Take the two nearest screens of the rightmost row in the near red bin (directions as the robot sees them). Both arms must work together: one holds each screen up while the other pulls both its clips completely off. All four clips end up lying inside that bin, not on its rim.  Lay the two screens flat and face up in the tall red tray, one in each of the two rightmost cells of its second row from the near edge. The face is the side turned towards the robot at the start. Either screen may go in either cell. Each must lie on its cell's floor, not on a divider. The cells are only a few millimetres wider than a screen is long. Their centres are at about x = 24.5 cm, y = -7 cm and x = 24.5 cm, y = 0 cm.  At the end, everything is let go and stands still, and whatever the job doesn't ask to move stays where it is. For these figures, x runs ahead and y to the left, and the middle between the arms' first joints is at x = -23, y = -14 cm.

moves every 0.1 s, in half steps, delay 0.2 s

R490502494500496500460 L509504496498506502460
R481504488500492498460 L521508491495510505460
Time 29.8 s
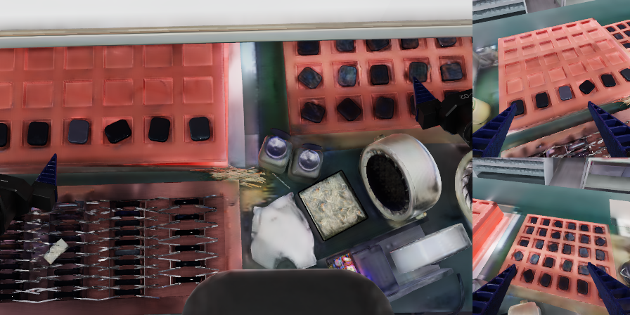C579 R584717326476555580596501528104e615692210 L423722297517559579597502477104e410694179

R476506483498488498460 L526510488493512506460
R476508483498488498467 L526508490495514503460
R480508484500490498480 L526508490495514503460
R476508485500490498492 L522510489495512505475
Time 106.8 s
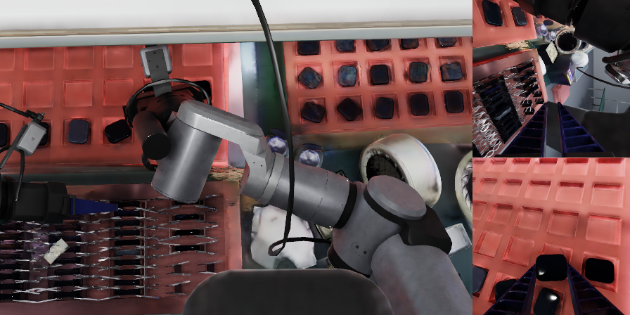C579 R470746327471576558595514528043e549692263 L460719273585553506553416488017e389678208

Re500478516 Le500500500
R502502510500506498490
R502504510500508498490e490480512 Le500500500
R499506504498508498490
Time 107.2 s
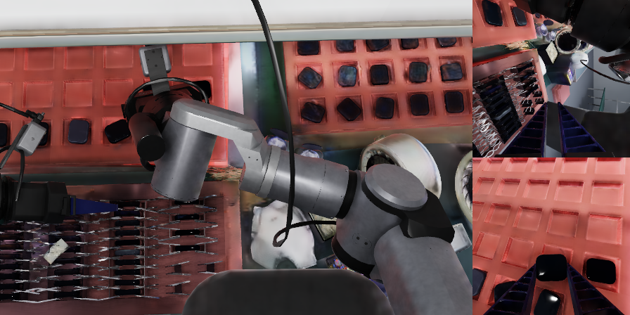C579 R470748328474577558596514525043e548689266 L460719273585553506553416488017e389678208

R501502506e492480512 Le500500500
R501500504e499480515 Le500500500
R502502508502502498490
R502506510499506496490
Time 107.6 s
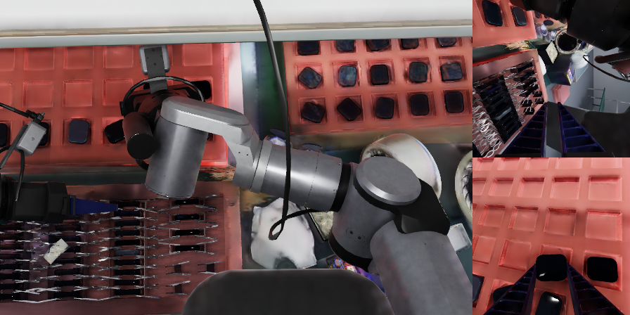C579 R469748328476579557597514521043e546685268 L460720273585553506553416488017e389678208

R499504504e490480510 Le500500500
Re500476516 Le500500500
R504502509502504498490
R502502508e493484508 Le500500500
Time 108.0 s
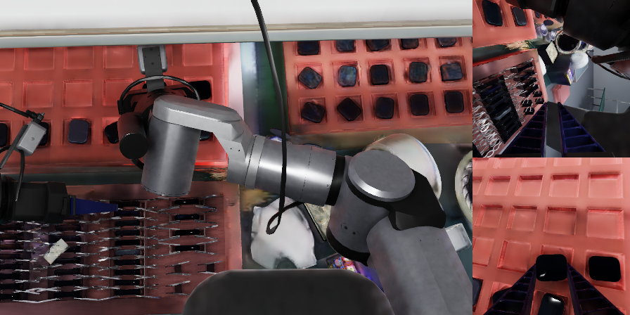C579 R469750328478579557597513519043e544682270 L460720273585553506553416488017e389678208

Re498480511 Le500500500
R502502508500502498490
R504502509e491484506 Le500500500
R499502506500504498490
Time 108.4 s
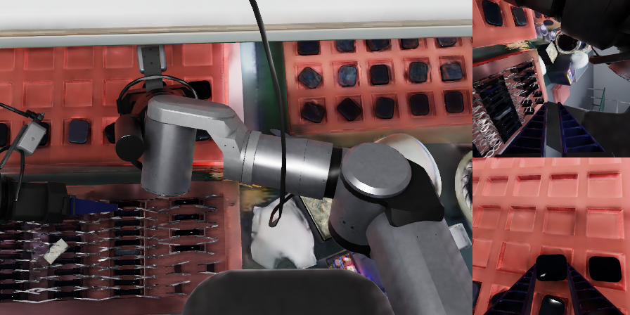C579 R469751329481580556598513516043e543679271 L460720273585553506553416488017e389678208

R502500508
hold
hold
hold
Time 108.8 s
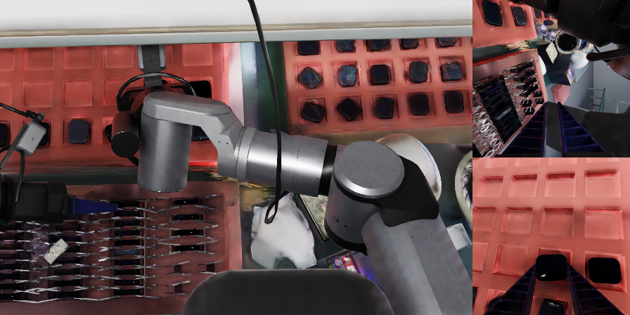C579 R469751329482581556598512515043e541678271 L460720273585553506553416488017e389678208

hold
R500498502500500500514
R500498502500500500513
R500498500500500500510
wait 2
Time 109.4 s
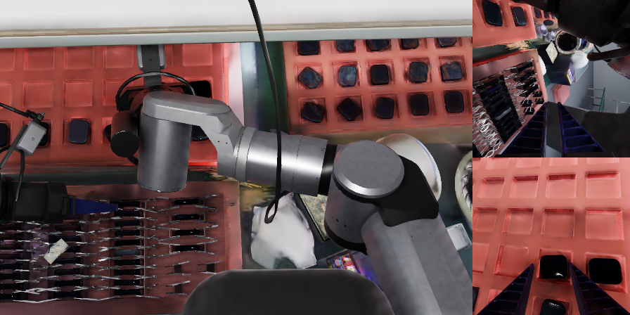C579 R469751329482581556598512514053e541677271 L460720273585553506553416488017e389678208

hold
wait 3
R506482490
R513464483
R519450475
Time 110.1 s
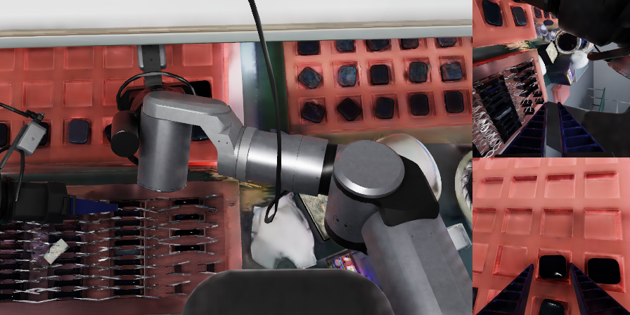C579 R470750328483581556598511514053e543677272 L460720273585553506553416488017e389678208

R526446470
R535444464
R538444459
R521468473e533482511
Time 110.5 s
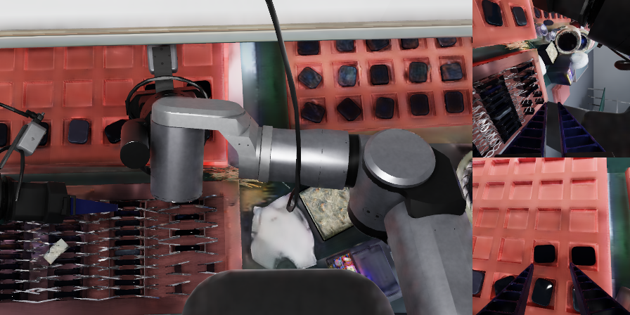C579 R477739323483581556598511514053e551675275 L460720273585553506553416488017e389678208

R502490489e510488506
hold
hold
hold
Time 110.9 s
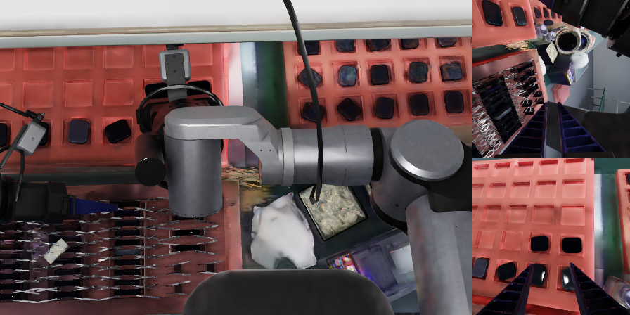C579 R480736319482581556598512514053e556672277 L460720273585553506553416488017e389678208

hold
hold
hold
hold
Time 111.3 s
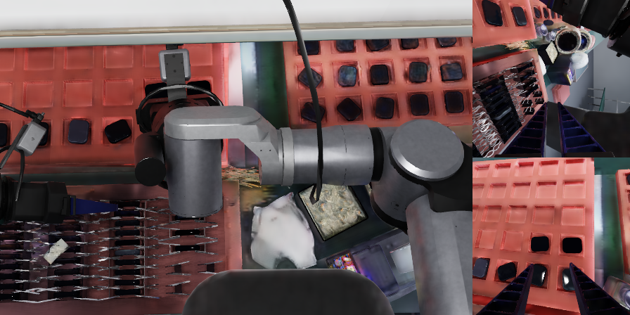C579 R479735319482581556598512514053e556672277 L460720273585553506553416488017e389678208

hold
hold
hold
hold
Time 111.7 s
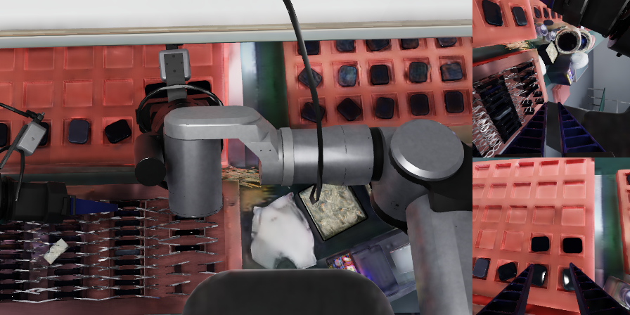C579 R479735319482581556598512514053e556672277 L460720273585553506553416488017e389678208

hold
hold
hold
hold
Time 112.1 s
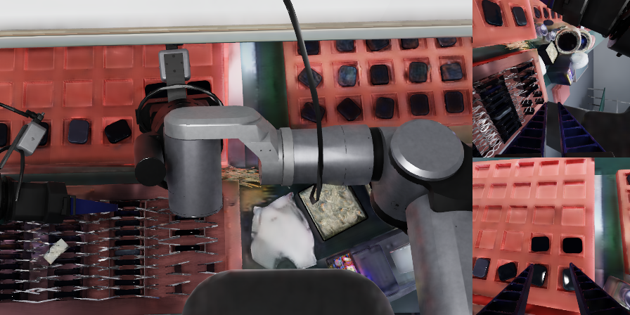C579 R479735319482581556598512514053e556672277 L460720273585553506553416488017e389678208

done
